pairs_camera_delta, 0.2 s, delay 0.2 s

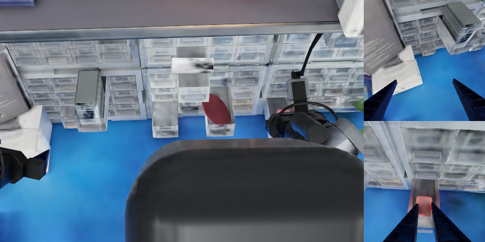R 240 -12 1033, -5 -29 95, 99 -10 2, 25. L -316 52 880, 19 -31 93, 97 18 -14, 103. Camera 944, 0 -55 -83

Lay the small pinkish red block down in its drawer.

R: position x=-2 y=+1 z=+8 rotation rx=+20.2 ry=-0.6 rz=-1.6 grip=-11
